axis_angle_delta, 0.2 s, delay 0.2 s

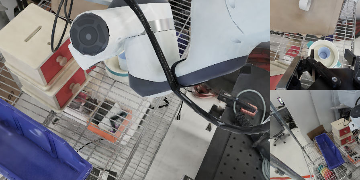R 657 -82 172, 19 -59 -78, -96 -27 -3, 74. Camera 356 389 864, 25 -43 -87, -87 -49 0

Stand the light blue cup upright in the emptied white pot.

position: -1.5 0.3 -0.7; rotation: 0.23 0.97 0.02 2.5; gripper: 7.5
